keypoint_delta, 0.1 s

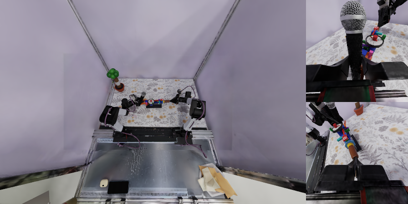R 202 875 523, -95 14 27, 30 38 87, 0. L -123 843 515, 83 3 56, 56 4 -83, 37. Camera 972, 0 87 50, 100 0 0

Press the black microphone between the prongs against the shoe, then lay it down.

R500500500500500500500500500 L486500498482500526524504464
